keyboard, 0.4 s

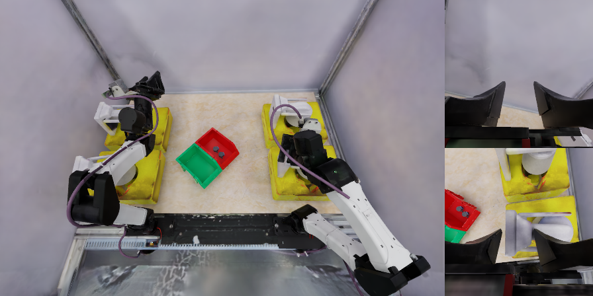R 240 639 339, 8 63 77, 99 3 -12, 73. L -277 470 569, -6 -46 89, 85 -49 -20, 63. Camera 857, -3 87 49, 100 3 0

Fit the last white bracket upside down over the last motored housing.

R> d2 r20 s6 z10
